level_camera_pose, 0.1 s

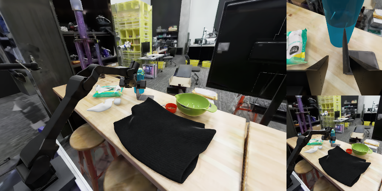R -75 333 781, 7 67 74, 99 4 -14, 42. Camera 434, -1 46 89, 100 2 0
R481583445507567574599504486042

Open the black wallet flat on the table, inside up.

R478585446505567574599504489042
